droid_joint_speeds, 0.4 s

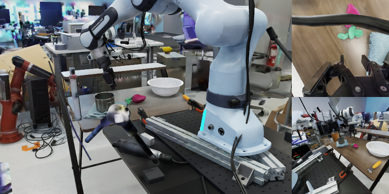R joints 14 60 6 -64 -19 108 -39, 673 155 84, -20 -29 -94, -90 44 5, 46. Camera -597 546 493, 86 -39 -33, -41 -91 0

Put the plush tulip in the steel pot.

[0.03, -0.02, -0.10, -0.15, -0.06, -0.06, -0.01, 0.47]
